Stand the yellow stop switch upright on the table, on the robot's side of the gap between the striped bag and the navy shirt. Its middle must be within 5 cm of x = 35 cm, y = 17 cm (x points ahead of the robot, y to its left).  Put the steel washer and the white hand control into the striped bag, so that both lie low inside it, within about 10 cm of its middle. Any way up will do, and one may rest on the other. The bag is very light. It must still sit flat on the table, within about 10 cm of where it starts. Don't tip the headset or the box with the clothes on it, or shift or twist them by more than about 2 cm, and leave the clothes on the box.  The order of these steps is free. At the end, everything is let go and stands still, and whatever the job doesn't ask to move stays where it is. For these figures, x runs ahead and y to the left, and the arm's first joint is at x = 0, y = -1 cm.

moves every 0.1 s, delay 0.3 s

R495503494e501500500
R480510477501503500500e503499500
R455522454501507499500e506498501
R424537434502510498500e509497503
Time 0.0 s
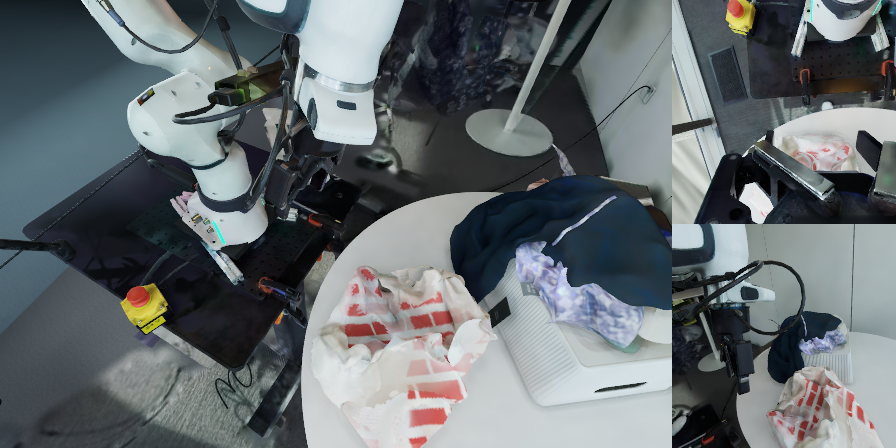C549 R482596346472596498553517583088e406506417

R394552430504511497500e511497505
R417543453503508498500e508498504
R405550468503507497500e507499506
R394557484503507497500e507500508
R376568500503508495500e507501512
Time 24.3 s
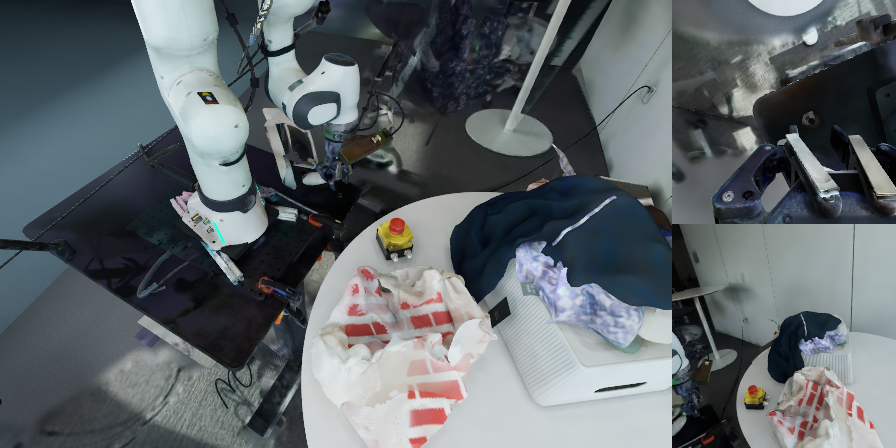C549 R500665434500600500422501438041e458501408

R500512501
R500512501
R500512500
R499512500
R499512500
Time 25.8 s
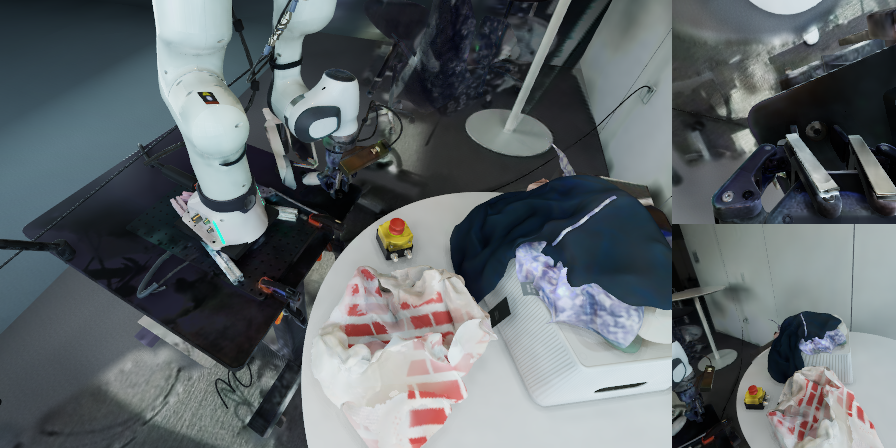C549 R500673435500600500422500438041e469506414

R499508501
R500500500
hold
hold
hold
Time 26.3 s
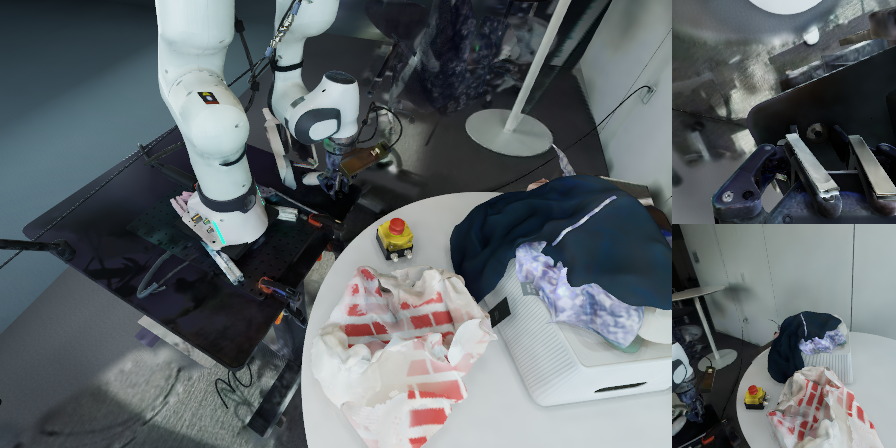C549 R500674435501600500422501438042e470507415

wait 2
R499500499500500500460
R499500499500500500460
R499501499500500500462
R498499499500500500473e498498498
R498499499500500500477
R498499499500500500477
R498499499500500500477
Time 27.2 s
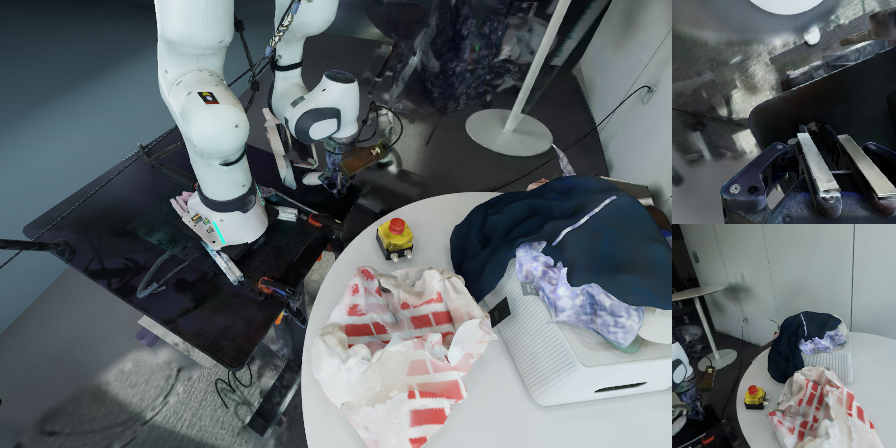C549 R501674435501600500422501438023e470507415

R498499499
R498499500
R497499500
R497499500
R501487500
R505475500
R514458494497501499490
R522444488496501497490
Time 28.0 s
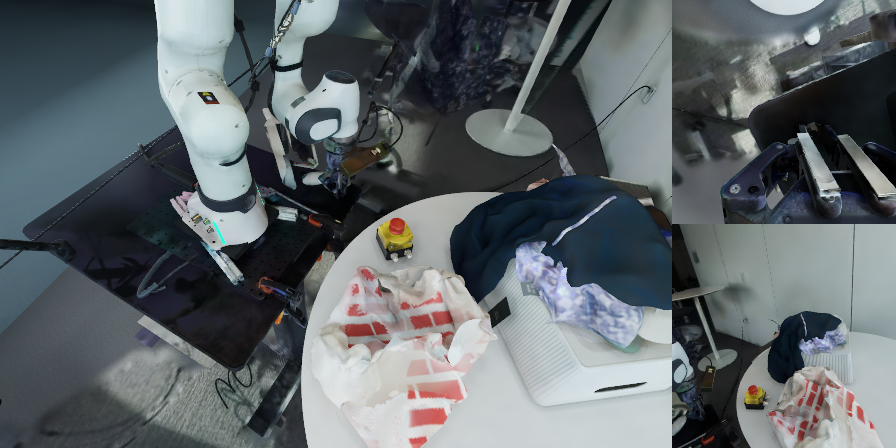C549 R501674434501600500422501438023e469506414

R528435483494501495490
R531430482494501494490
R531432481494501494490
R530435480494502494490
R522454484495502496490
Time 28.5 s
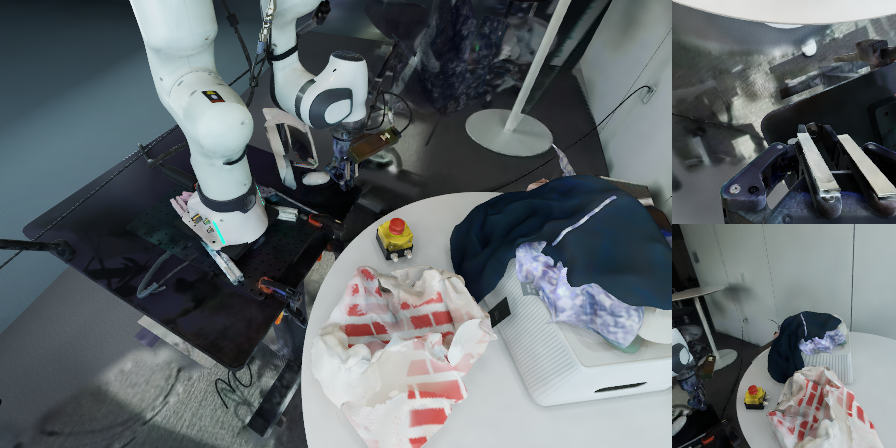C549 R507661431503600495422499437023e456500404

R514472488497502497490e475500478
R507486492e489501488
R504494495
R502497498
R502497499
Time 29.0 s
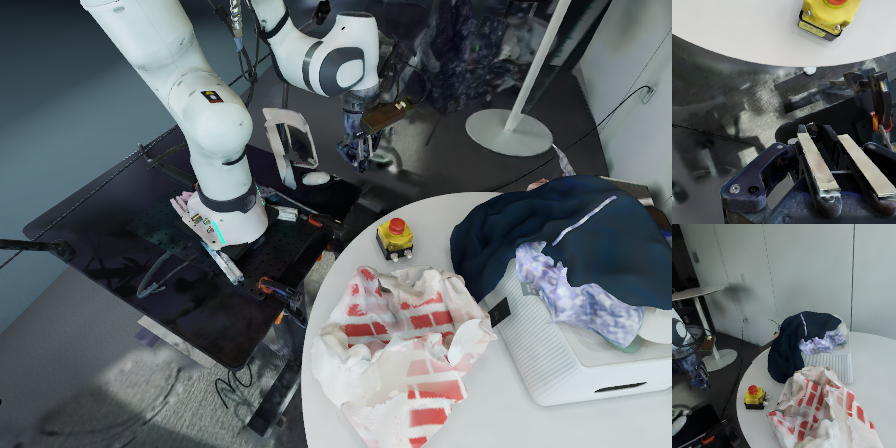C549 R515644426509599490422500437023e438497389

R502497500
R503497500
R503497500
R503498500
hold
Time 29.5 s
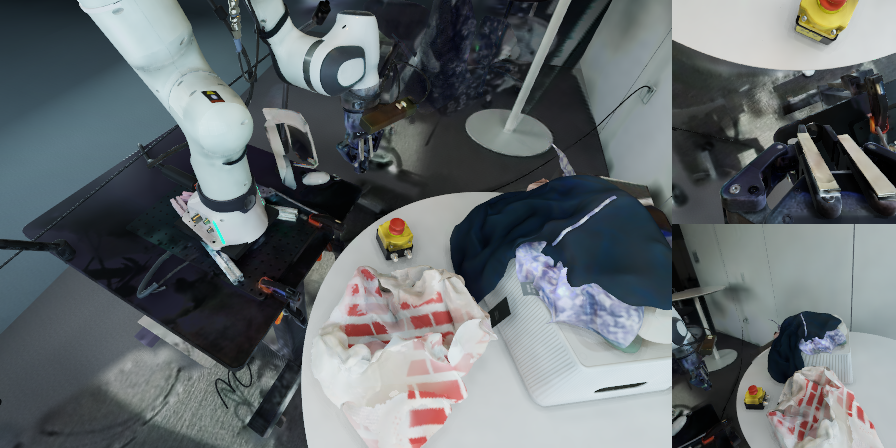C549 R515643425508599489421500438023e438498388

hold
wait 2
R503500494499501500490e501500500
R512499477498505499490e501500500
R525497451495511497490e501500500
R536494420492518495490e501500500
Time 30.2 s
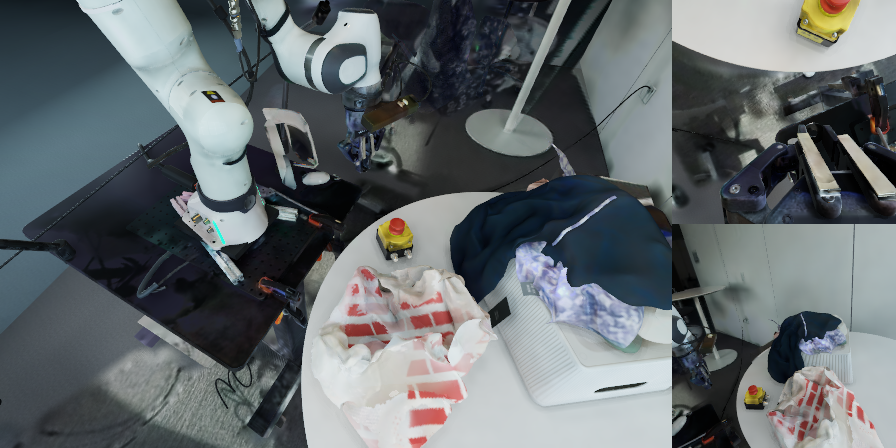C549 R515642425509599489421500438023e437498388

R539492389489524494490e502500500
R534490365487529494490e503500500
R521494400490521496490e505500502
R510494393489522496490e507500502
R498494384487524497490e508500502
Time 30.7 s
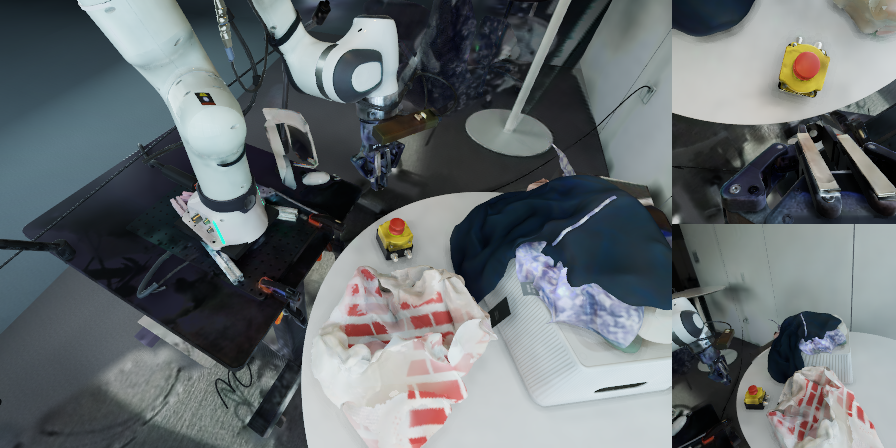C549 R525639400511597478411500454023e436498387

R486492367485527497490e509500501
R476492369486526498490e508500500
R471493391488522499490e509500500
R476497427492515500490e509500500
R487502464495508501490e511500501
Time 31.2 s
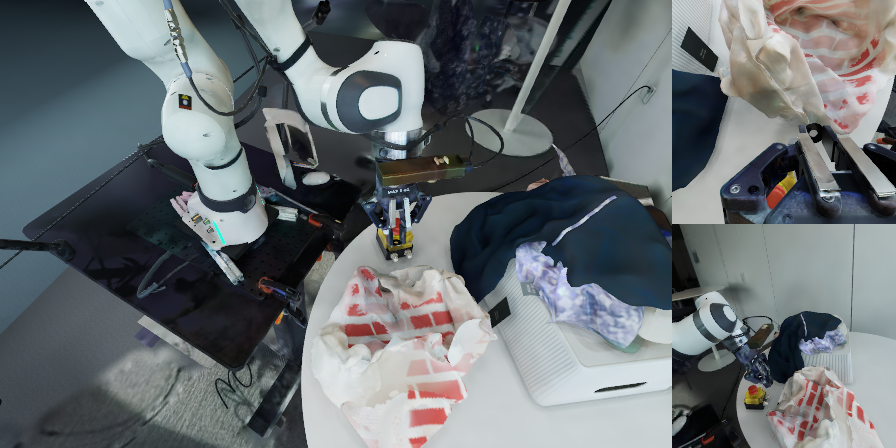C549 R527634353506591459401500485023e435498386

R496505487498503501490
R500507498
R501507500
R501507501
R501506501
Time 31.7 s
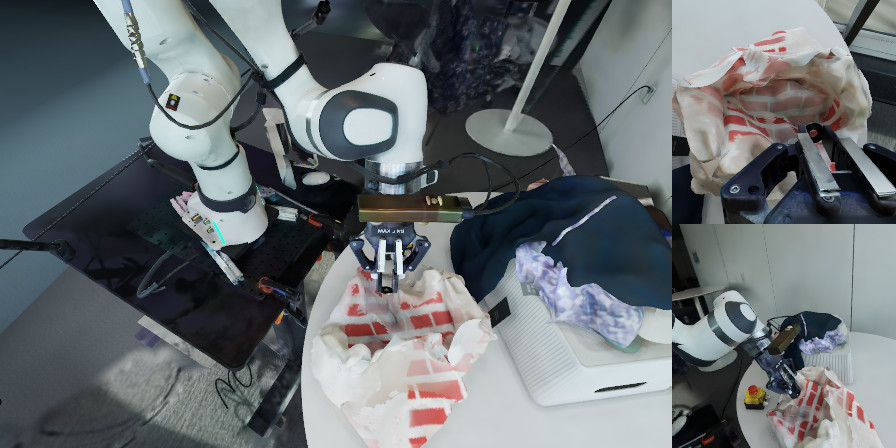C549 R519631329500587450400501502023e434498385

R501506501
R501504501
R501502500
hold
hold
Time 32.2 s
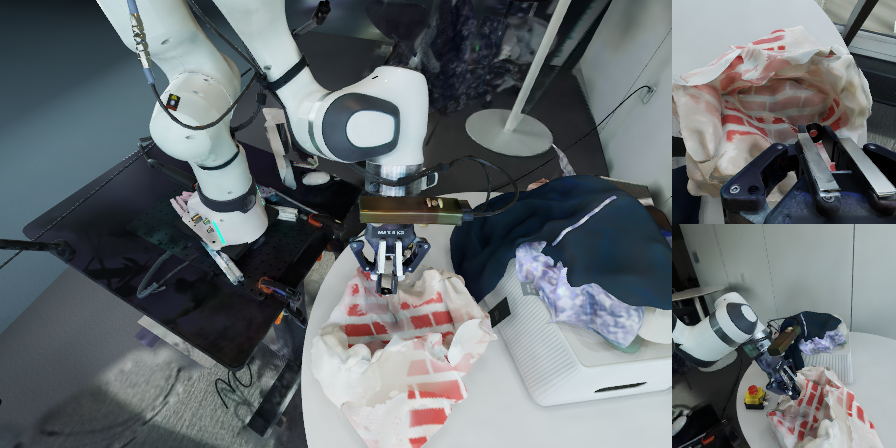C549 R519632329499586450400500502023e436498385

hold
R501500502
hold
hold
hold
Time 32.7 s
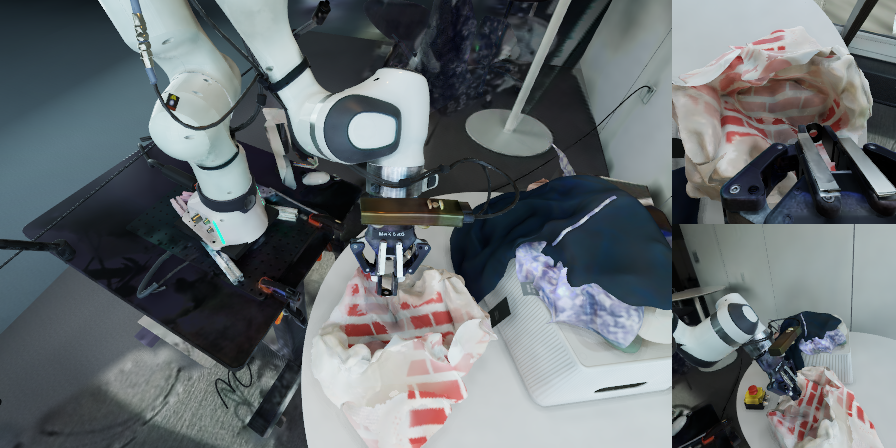C549 R519633329499586450400500502023e437498385

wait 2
R498511498
R498522495
R497533491
R497541487
R498543482
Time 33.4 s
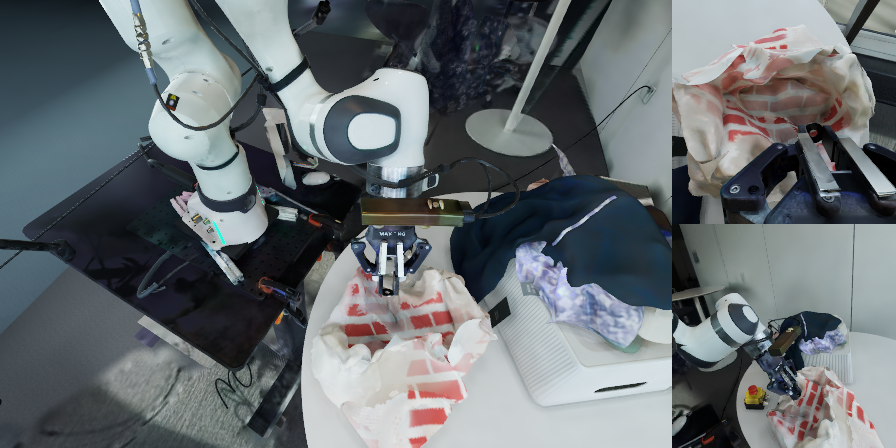C549 R520633329500587450400500501023e439498385

R501542478
R503540474
R504540472
R504540472
R504540472
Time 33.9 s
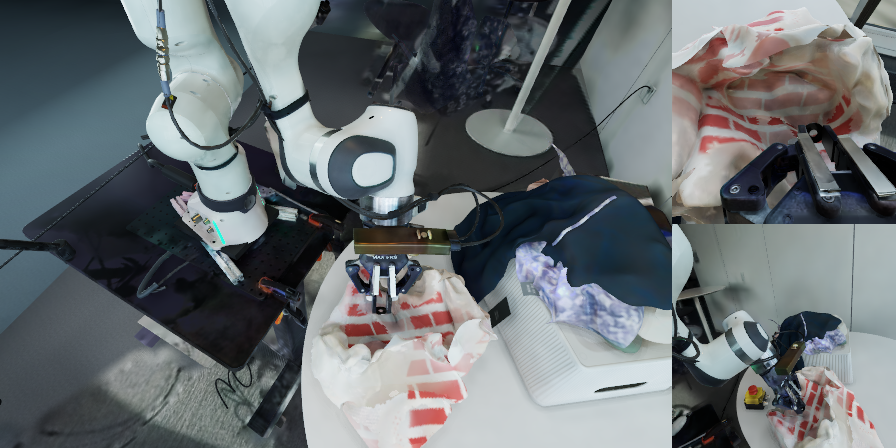C549 R518646326500587451400500501023e453500383

R504540472
R505539472
R505534475
R505528478
R505518483
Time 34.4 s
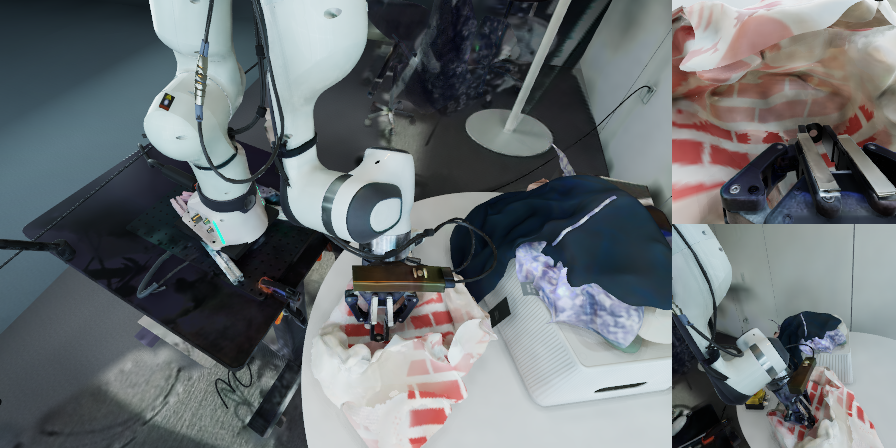C549 R518660319499587451400500501023e471507378

R505510488
R505504491498499499514
R505501493498499499514
R504500494499500499514
R503500494499500499506
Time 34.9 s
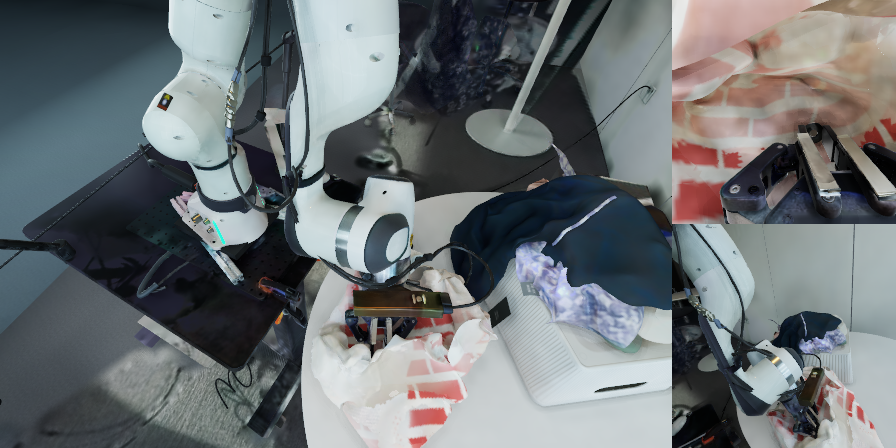C549 R518668314499587451400499502023e481513375

R502488501
R501477509
R501458520
R499441530
R494428536
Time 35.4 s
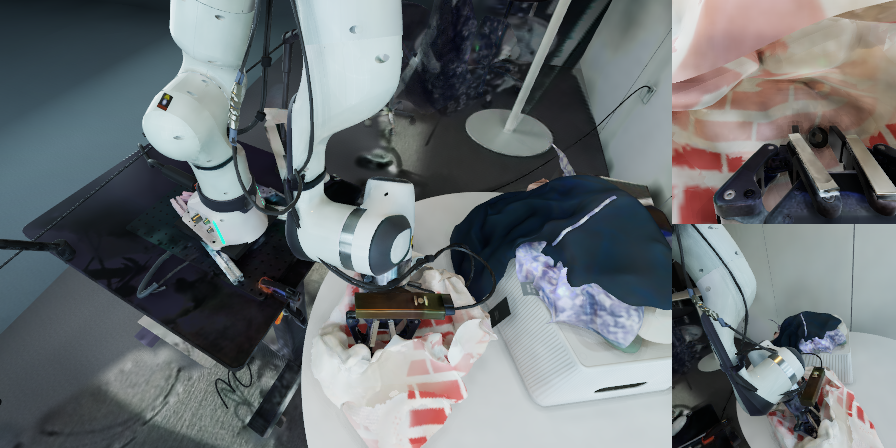C549 R519668313500587450400500502037e480513376

R488421540
R484441533
R481442536500501504500
R480443538500504505500
R481439546499509506500
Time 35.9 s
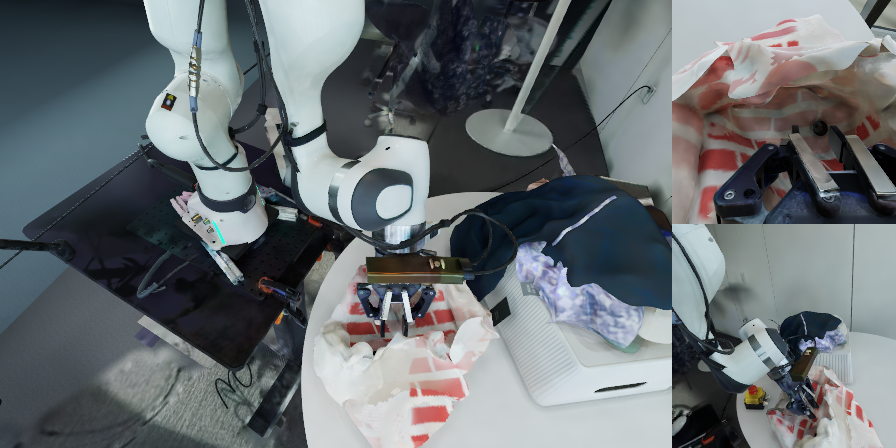C549 R524650319501586449400503502037e463503381

R482437553498513506500
R480440556498517507500
R479444557498520508500
R479448554497522508500
R482449552496524508500
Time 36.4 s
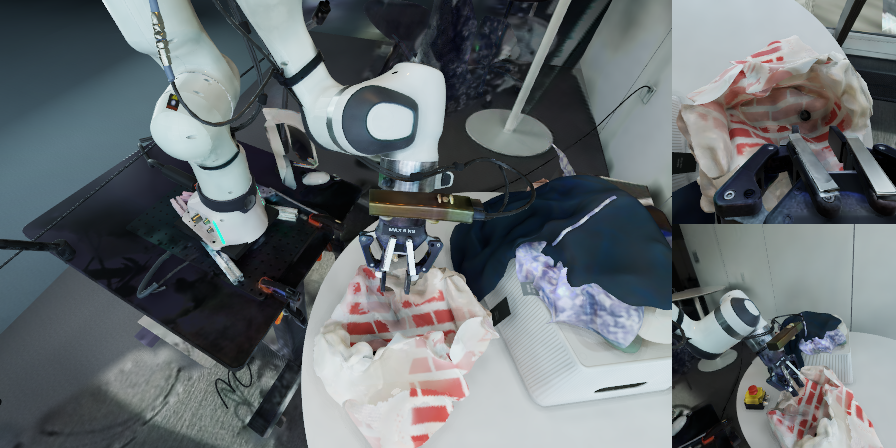C549 R522628330493584446401501514037e439498386

R484452550496523508526
R486455548496523508526
R488469535498516506523
R490484523500510505513
R491496514501505505500
